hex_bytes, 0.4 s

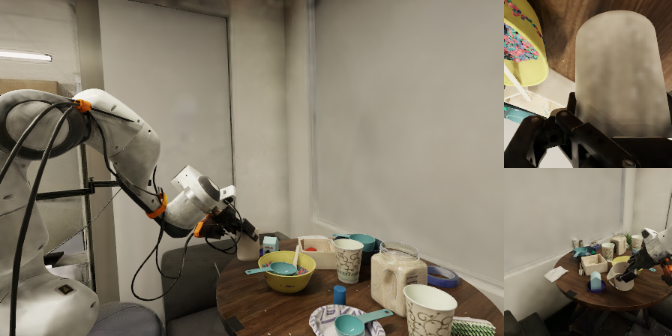R -17 304 859, 60 73 33, -63 18 76, 79. Camera 406, 0 6 100, 100 2 0

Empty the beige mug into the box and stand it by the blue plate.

8237FF8137756FA98C8FD
